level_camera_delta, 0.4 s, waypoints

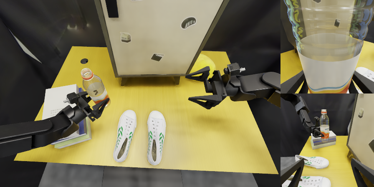R 175 359 232, -99 9 8, 8 0 100, 88. L -153 444 243, 67 6 74, 74 0 -67, 59. Base. Camera 651, 1 87 50, 100 -1 0

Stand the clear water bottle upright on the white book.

R501499500500500500501 L344493496501459497497 B500500500
